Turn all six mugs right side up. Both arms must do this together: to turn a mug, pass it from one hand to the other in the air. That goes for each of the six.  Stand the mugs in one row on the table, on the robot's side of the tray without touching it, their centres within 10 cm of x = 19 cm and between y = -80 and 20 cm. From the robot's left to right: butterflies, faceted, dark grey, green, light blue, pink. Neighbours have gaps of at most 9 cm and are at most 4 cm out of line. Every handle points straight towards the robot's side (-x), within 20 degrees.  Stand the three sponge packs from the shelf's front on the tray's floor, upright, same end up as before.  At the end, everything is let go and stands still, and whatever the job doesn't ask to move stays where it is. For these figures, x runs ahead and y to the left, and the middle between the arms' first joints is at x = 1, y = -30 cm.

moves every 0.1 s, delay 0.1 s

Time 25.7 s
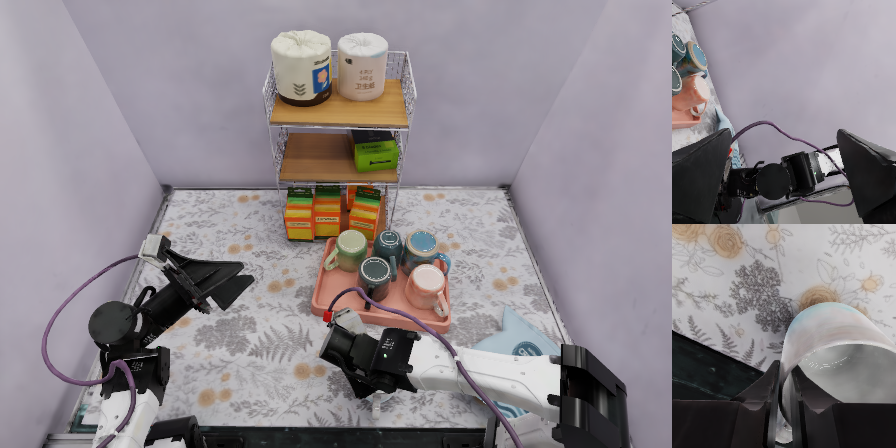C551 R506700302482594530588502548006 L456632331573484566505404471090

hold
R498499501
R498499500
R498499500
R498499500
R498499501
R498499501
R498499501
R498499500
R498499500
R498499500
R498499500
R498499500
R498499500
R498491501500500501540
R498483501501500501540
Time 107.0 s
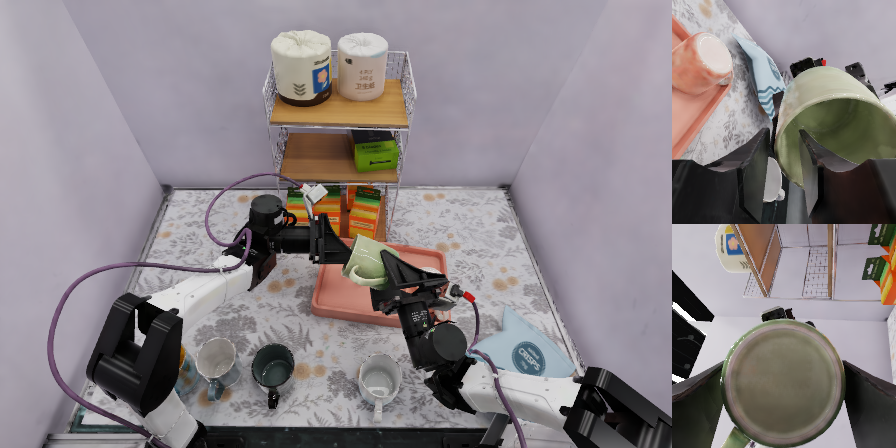C551 R515649346479479595480596517086 L507654351599511507513416448023

L501500504502499500488
L501500503502499499491
L501499503502500499493
L501498502502500499495
L500498501501500499495
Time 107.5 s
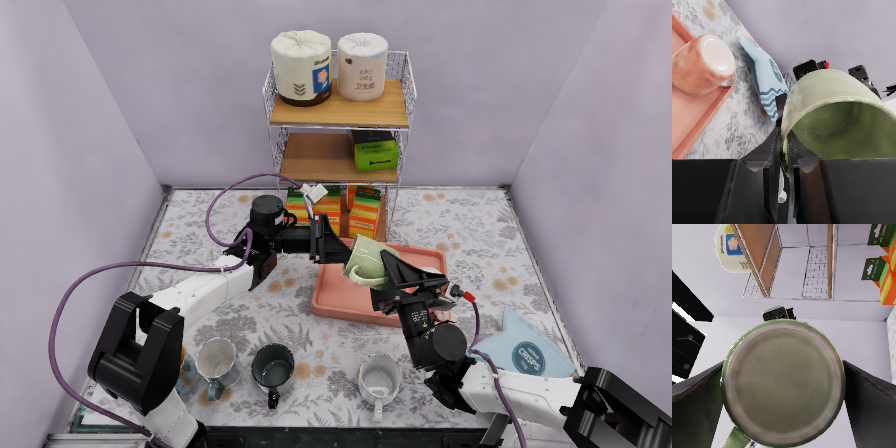C551 R515649346479479595480597517086 L507655352599511508513416448006

L500498501
L500498501
L500498501501500500514
L500498500501500500496
L500498500501500500495
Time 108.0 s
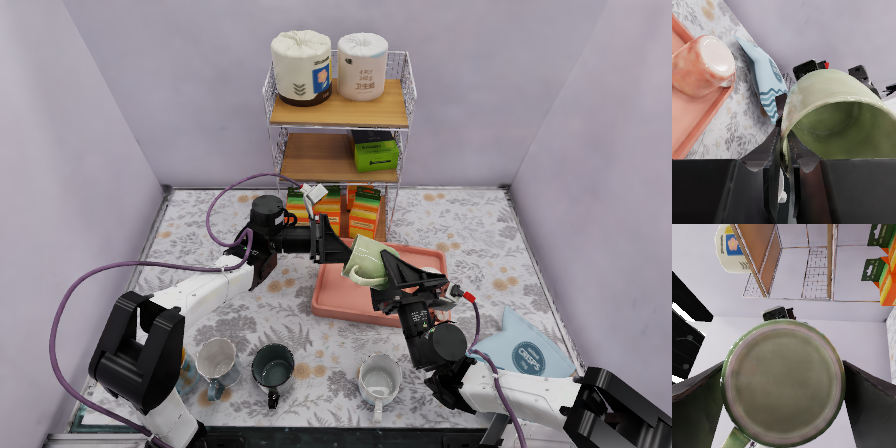C551 R515649346479479596480597517086 L507655352599511508513416447008

L500499500500500500494
hold
hold
R499500500500499500514
R499500500500499500505 L500499500500500500490
